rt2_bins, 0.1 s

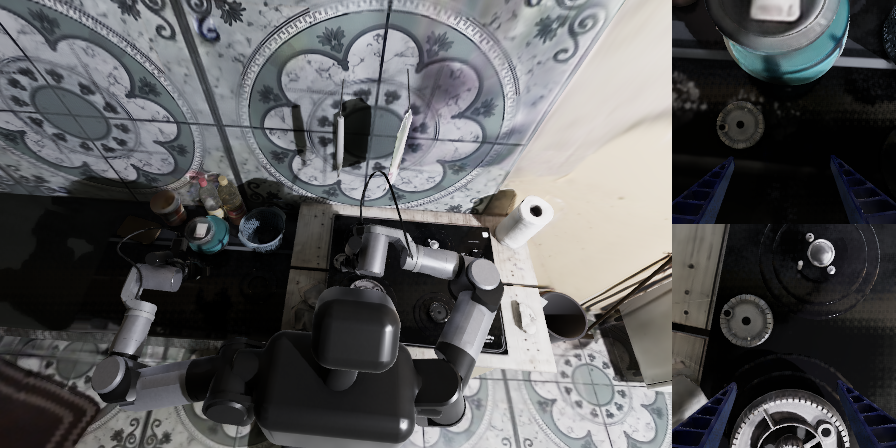R 384 -55 197, 33 8 -94, 22 -97 0, 85. L 362 526 104, 51 4 -86, 8 -100 1, 86. Camera -98 5 1267, 51 3 -86, 8 -100 1

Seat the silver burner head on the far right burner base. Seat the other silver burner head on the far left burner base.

0 134 140 123 128 127 133 42 128 141 120 128 129 138 42
